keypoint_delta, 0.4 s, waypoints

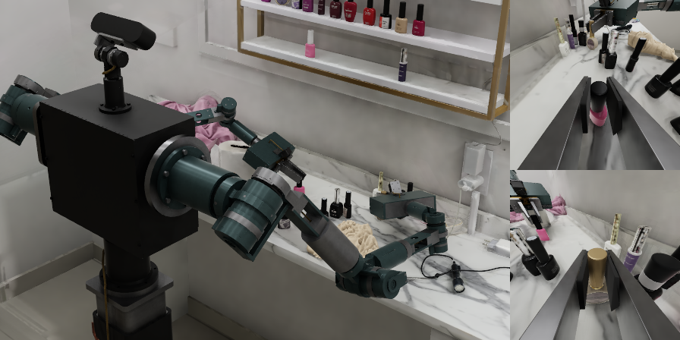R 354 992 1919, -29 27 92, 96 1 30, 15. L 128 990 2044, 76 43 -48, -54 0 -84, 15. Base. Head 0 37. Camera 1061, 0 43 90, 100 0 0

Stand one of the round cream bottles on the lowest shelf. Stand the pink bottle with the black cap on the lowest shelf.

R500500500514500504486500496 L504494495509501514493501490 B500500500 E500500
